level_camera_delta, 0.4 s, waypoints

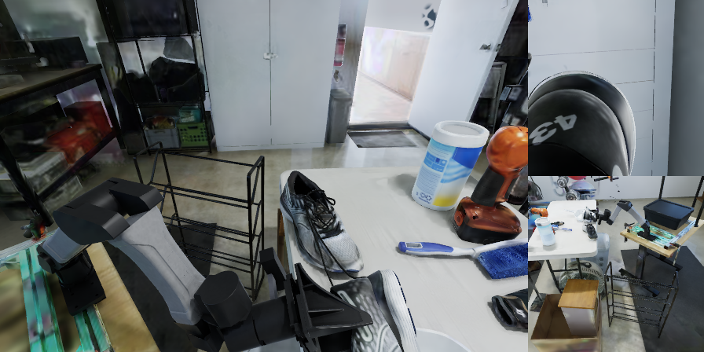R 125 356 177, 95 -31 8, -31 -95 -5, 51. Camera 448, -1 53 85, 100 2 0

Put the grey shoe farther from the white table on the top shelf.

R519475498499500499472
